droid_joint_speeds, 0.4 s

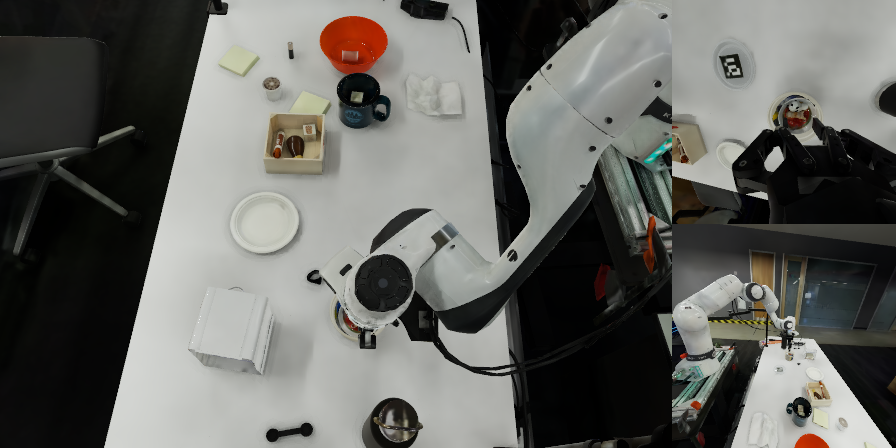R joints 35 53 -5 -87 -8 135 43, 590 318 105, 0 -19 -98, 8 98 -19, 48. Camera 659 591 1012, -3 -45 -89, -100 6 0

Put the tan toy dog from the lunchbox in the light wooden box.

[0.00, -0.01, 0.00, -0.02, -0.01, 0.02, 0.00, 0.46]
